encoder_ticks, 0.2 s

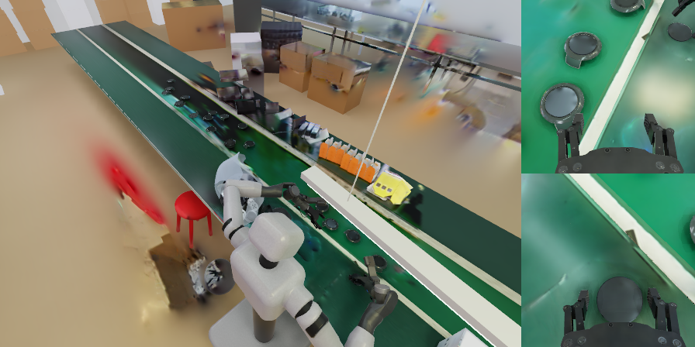R joints 10 40 -9 -100 -2 45 61, 451 -214 33, 40 51 -77, 79 -61 1, 71. L joints -73 57 85 -96 -63 27 -27, 499 97 130, 35 -68 -64, -89 -46 0, 72. Camera -299 -321 1348, 45 55 -70, 77 -64 0
2161,2501,1947,909,2023,2559,2737,71,1222,2695,3013,955,1328,2361,1740,72

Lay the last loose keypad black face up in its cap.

2149,2498,1950,929,2024,2536,2729,72,1222,2695,3013,955,1328,2361,1740,72
